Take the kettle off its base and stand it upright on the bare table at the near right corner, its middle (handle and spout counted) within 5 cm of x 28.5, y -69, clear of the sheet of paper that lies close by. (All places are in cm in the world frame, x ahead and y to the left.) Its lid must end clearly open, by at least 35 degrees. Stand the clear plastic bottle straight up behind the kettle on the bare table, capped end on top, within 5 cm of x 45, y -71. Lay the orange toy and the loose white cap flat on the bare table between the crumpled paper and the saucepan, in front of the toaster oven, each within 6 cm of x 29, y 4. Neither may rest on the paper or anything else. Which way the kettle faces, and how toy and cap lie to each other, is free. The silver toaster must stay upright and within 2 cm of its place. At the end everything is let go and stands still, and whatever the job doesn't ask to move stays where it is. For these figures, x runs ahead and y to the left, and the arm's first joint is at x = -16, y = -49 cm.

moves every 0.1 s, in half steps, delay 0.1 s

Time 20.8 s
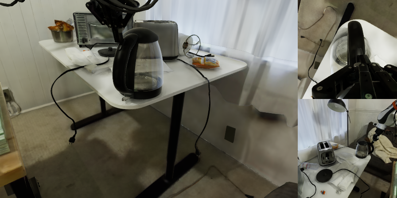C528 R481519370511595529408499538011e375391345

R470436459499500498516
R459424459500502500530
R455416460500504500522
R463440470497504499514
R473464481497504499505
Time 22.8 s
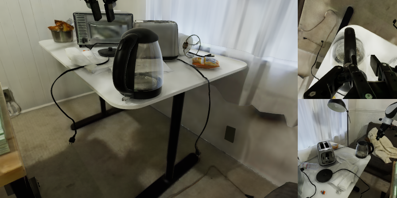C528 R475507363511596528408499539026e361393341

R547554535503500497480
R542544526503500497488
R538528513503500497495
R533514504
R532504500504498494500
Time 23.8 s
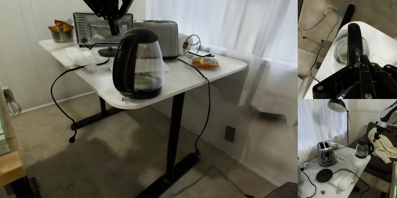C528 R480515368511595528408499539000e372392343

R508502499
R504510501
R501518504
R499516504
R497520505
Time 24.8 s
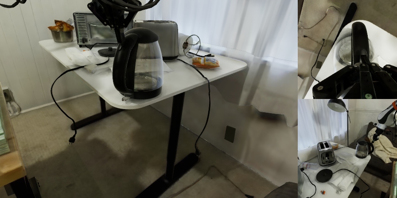C528 R483520369512595529408500539000e378391346

R495516504
R492512502
R490510503
R490510503
R490510503
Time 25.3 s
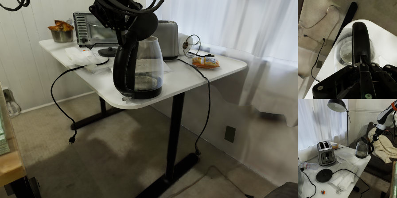C528 R483521369513595529408501539000e379391346

R490510503
R490510503
R490510503
R490510503
R490510503
R490510503
R490510503
R490510503
R490510503
R479484492499500503517
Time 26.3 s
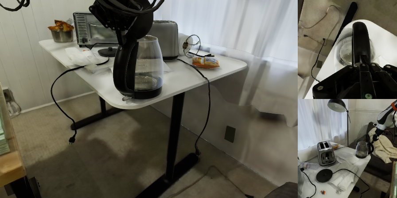C528 R483521369513595529408501539000e378391346

R466456479499500503517
R447424473499502504536
R430392472499506504527
R415392498501512504523
R404406523499516504515
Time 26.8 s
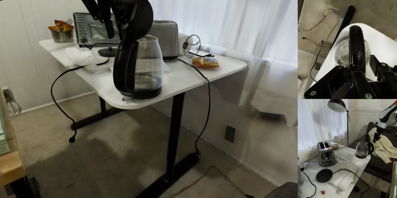C528 R479513366510595528408499539036e370392343

R396430542496520508506
R416456532496516506500
R420468532492518507500
R420476532492520507500
R414478538489522510500
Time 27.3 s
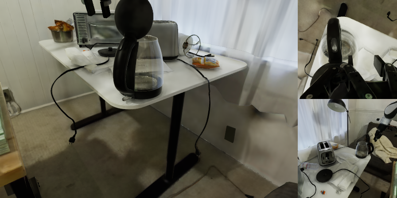C528 R468505376509595529411495546043e355395340

R428480523490518507500
R428480525490520507500
R428482530490522507500
R421482542490524507500
R436484531491520505500
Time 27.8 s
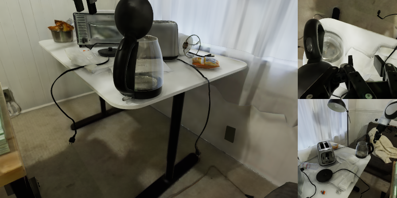C528 R457504386506597525416492553043e347397340

R437488539494520506500
R438494549496520506500
R434500561494522508500
R446500547494518506500
R453506549494516506500
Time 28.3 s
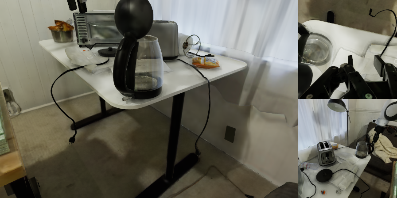C528 R448505397504597522421490560043e342399340

R458512551495516504500
R460518564495518504500
R472516549494516502500
R479524553494514502500
R485530557494514502500
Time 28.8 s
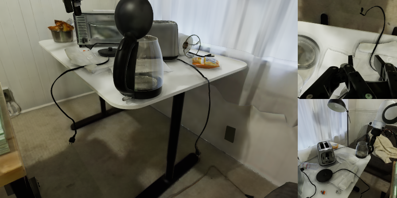C528 R441507409502598521425488565043e345398340

R487538569494514502500
R490530554494512502500
R492530559494512502500
R494528567495514504500
R494530580495514504500
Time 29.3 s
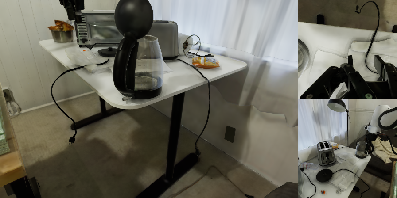C528 R437514420501598520428487568043e353394345

R496524566495512504500
R497526570495510504500
R497530575497512503500
R494532586497512503500
R495526569497512503500
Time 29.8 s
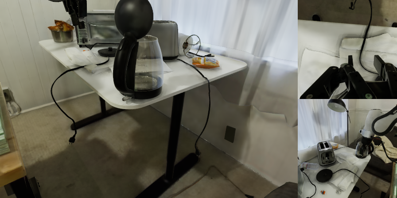C528 R435521434500598518431487571043e364391355

R494528571497512503500
R494528578497512503500
R492532587497512503500
R494524571497510503500
R494526573497510503500
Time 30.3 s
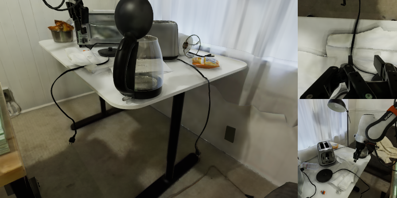C528 R432526445499598517434486574043e373390364

R497528577497510503500
R497530581496510501500
R499524568496508501500
R499522563496508501500
R503518554496508501500
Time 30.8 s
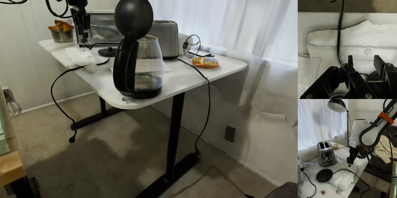C528 R429533458497598517437485576043e383392373

R503514549496508499500
R504510545497506499500
R504506539497506499500
R504502532497506497500
R505498528497506497500
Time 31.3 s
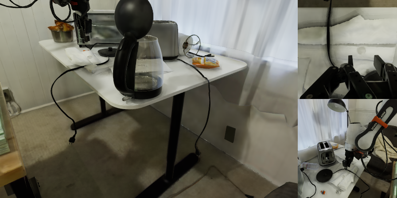C528 R428537466495599516439484578043e390395380

R506496525497506497500
R505496523
R507496521
R507494517
R510492511
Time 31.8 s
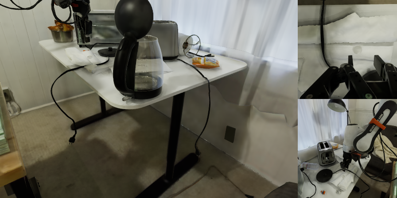C528 R427539469495599516440485578043e393396382

R511488507
R512486505
R511486503
R511486503
R509488501
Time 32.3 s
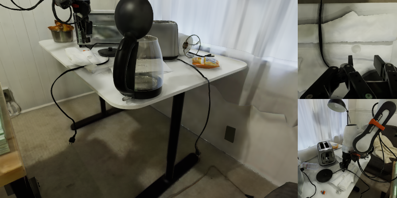C528 R428539470496599516440485579043e393396383

R506490498
R504492494
R502494493
R501494491
R499494492
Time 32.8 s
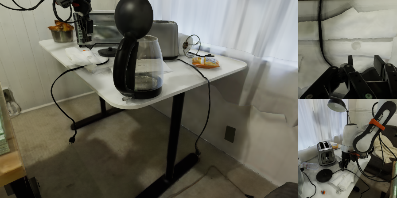C528 R429538471497599516441486580043e393396383

R498496492
R496496495
R496498495
R497500497
hold
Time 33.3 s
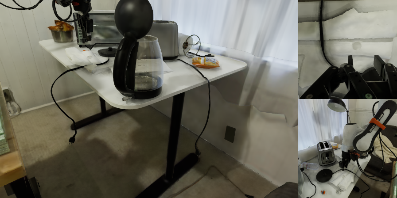C528 R429537470497599515441486580043e393396383

hold
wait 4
R499532503
R498560507
R499580511
R502590518
